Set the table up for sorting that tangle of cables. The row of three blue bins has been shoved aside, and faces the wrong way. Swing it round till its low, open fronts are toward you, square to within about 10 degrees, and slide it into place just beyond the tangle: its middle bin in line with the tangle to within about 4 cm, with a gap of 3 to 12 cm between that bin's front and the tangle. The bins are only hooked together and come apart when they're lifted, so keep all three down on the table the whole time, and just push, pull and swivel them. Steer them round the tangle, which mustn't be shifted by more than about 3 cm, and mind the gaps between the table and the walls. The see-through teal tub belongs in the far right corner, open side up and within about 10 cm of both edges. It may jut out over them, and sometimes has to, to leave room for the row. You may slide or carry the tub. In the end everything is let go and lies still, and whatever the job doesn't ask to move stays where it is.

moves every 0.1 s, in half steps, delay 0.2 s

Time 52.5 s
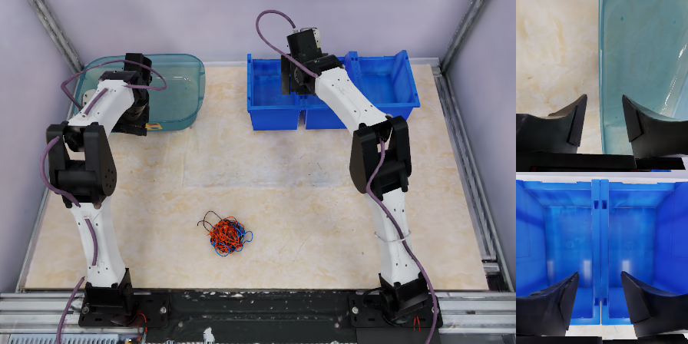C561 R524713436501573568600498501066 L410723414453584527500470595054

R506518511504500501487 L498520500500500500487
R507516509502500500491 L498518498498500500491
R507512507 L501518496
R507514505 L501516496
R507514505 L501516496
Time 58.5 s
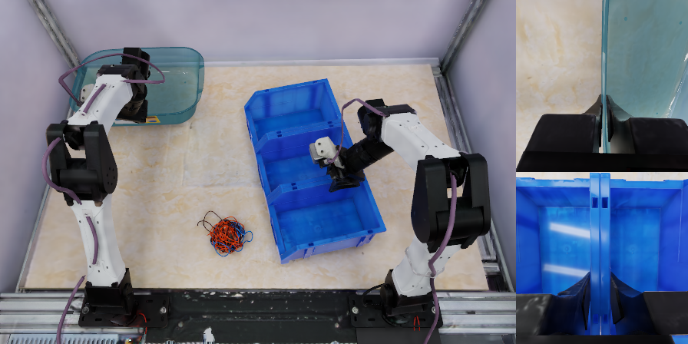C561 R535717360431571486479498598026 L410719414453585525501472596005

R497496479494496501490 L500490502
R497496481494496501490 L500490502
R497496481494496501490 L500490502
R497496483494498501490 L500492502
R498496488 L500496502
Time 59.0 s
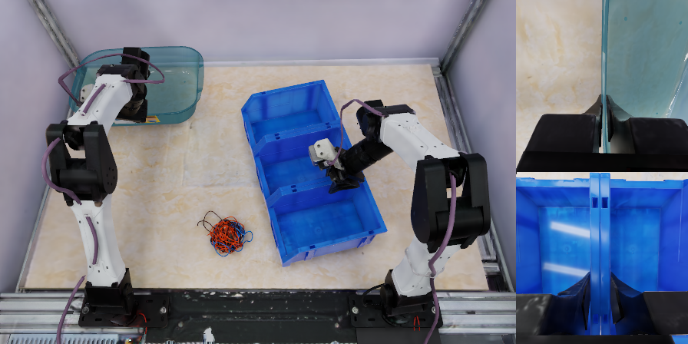C561 R535717358432571484476499597026 L410718414453585526500471596005

R499496492
R499496494
R499496494494504499490
R499496494494504499490
R499496494496504499531 L498502498500508500497
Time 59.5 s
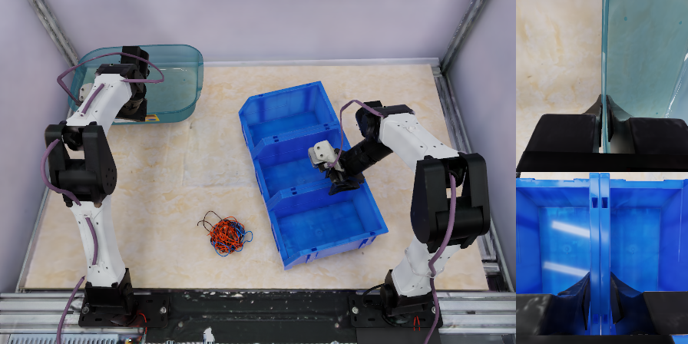C561 R535717357432571483474499597026 L410718414453584526500470595005

R499496494496504499531 L496502497500516500497
R499496496496502499529 L491502493500536500497
R501496508 L488504486500552500497
R507484517504506501500 L486506486500568500497
R509474522506504501500 L487504492502578500497
R520444525506504501500 L494504501504584501497
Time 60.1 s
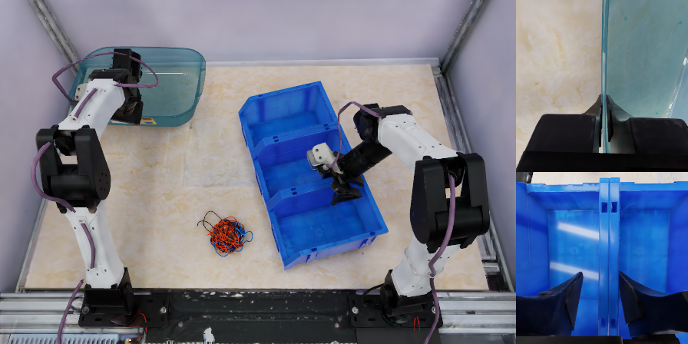C561 R534717354433571479474504596056 L408717411458585532512471595005

R528418531508504501500 L500504502504588501497
R529396533506516499500 L506506501504590501497
R526390526501528494500 L510508500504592499497
R504394525495548491500 L516508499504594499497
R485398530490568488500 L521508497505594497497
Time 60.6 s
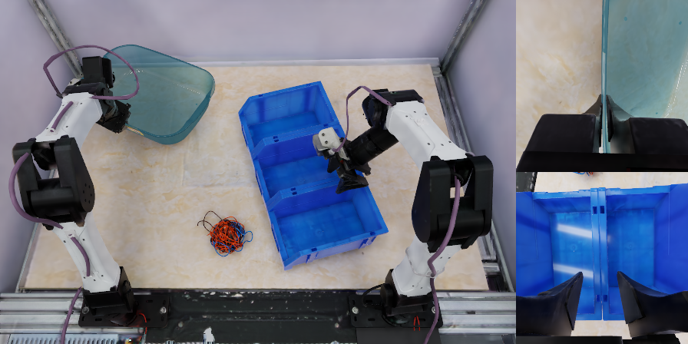C561 R537704359431571483480504598056 L403716408476585546553471580005

R451414541485584490500 L527508494503594496497
R424430559483592491500 L534508491503596494497
R396450579485598496500 L536506490503596494497
R382460595488602498500 L538506488503596492497
R370470605494604501500 L540512488502594490497
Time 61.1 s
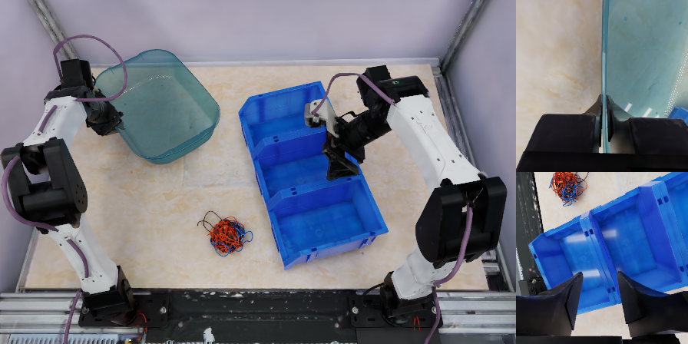C561 R529692360434575497516517597056 L402715406497586552581472551005

R361474614497606504500 L541524486498594489497
R358486619499610506500 L543548485494584489497
R357496621501612508500 L544570479490576486497
R362502620507614509500 L541580474488560484497
R364502620512616512500 L538578478490546484497
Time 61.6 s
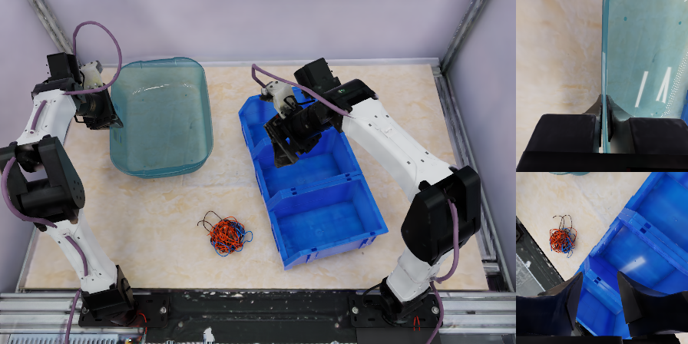C561 R502693369446582520566527570056 L403714406519584550597474506005

R371510621518616515500 L533568485493530483497
R379520623521616520500 L532564487493522483497
R398532622523610524500 L532564487493516481497
R410538619522604528500 L531566485491514480497
R433524607522584528500 L531562483489512480540
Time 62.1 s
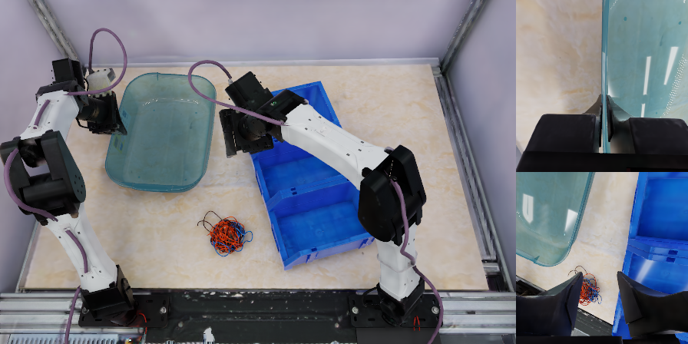C561 R478703379467584543594526522056 L403718405525585546597476492005

R449506595524566526500 L531556485491512480540
R465480578525546522500 L529554484491512482533
R473462567527530520500 L527556482488510484500
R476456559526520516500 L522546477486510486512
R477458553526514514500 L514534476486508488512
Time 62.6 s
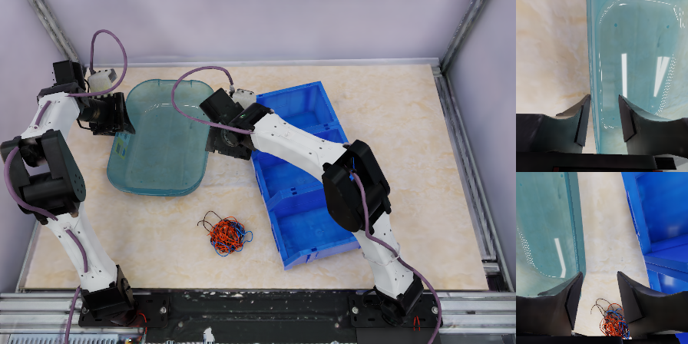C561 R472713387480583552595530489056 L405719406529583547596473490044

R480462549525510510500 L498494475489506492509
R482462550525510510500 L486454475491506494500
R483466544521508509500 L472414473498502500500
R485476534517506509500 L464386472505500505500
R489488520509502506500 L456378448512492516513
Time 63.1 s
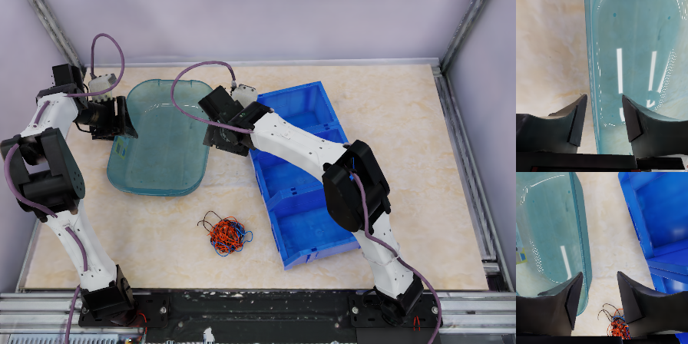C561 R471709391480578559593534487056 L403718404532584544595469490055

R494498511 L448368431520484527513
R497504504 L433370412530476541510
L419390396533468550500
L408414392534462554500
L396428401538460557500
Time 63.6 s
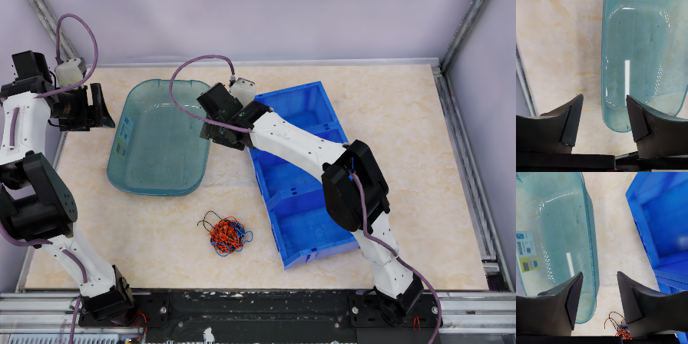C561 R469708394479575563592537487056 L394695392515580559599483497068

L399438411536460556500
L402438418536462556500
L420448443529470547500
L436458459520476538500
L456476485512486524500
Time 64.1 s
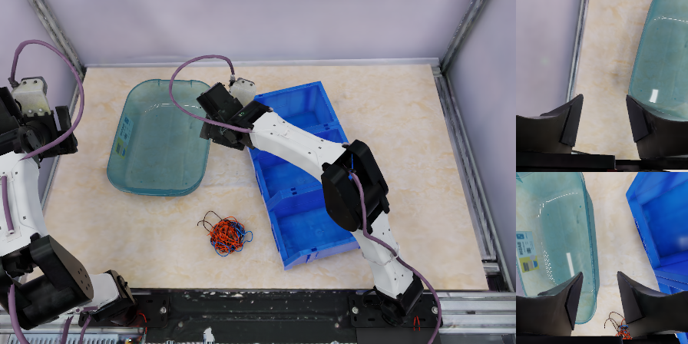C561 R469708394479575563592537487056 L380683373482565573598508517068

L470494497504492515500
L480504501500494510500
L484506501499496508500
L486506500499496508500
L486506500497496506500
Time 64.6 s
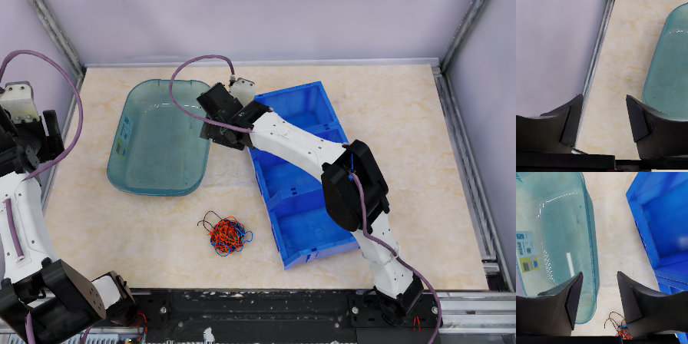C561 R469708394479575563592537487056 L375679370471557577596516524068

L488506500497496506500
L492502501
L496504501
L500506502
L502506502
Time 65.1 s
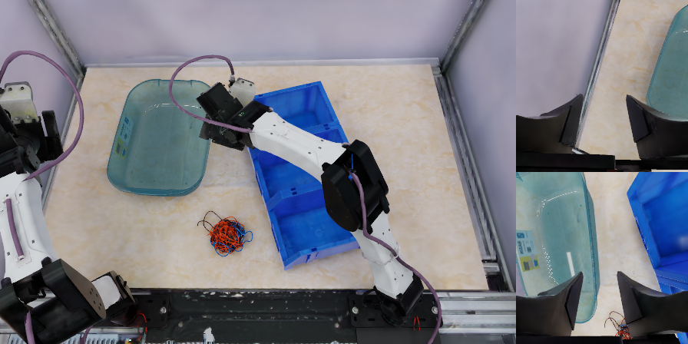C561 R469708394478575562592537487056 L373679370467556576594520526068

L504504501
L504502501
L504500501
L504500501
hold
R494500509506500499500
R487502518510498500500
R475516530514496498500
R465530545518496499500
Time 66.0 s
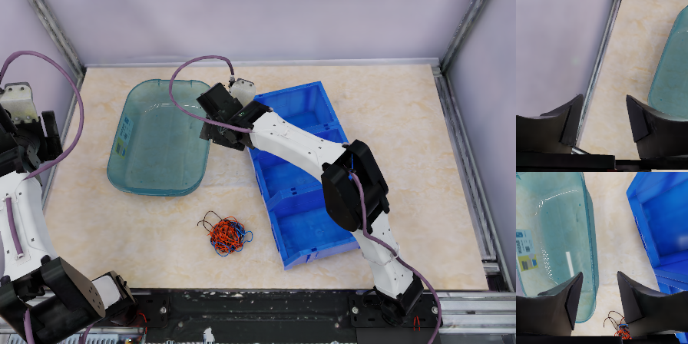C561 R469708394478575562592537488056 L373679370467556576594520526068

R461552544516498499500
R465566539512500498500
R469562531510502500500
R469550530510502502500
R469536528512502504500
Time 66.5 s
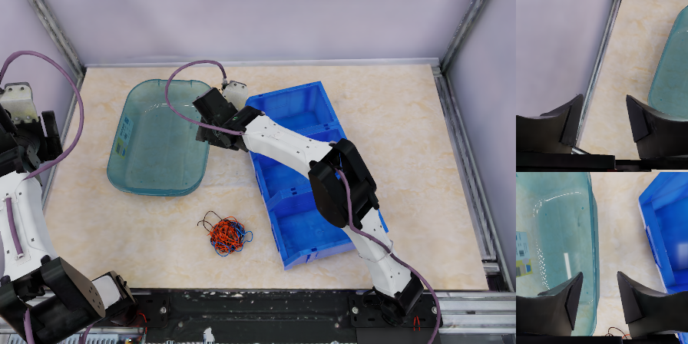C561 R465716398477573564593536492056 L373679370467556576594520526068

R470532526512502504500
R474526522510504504491
R479522519508504503491
R484514514508504501481
R488506510508504501487
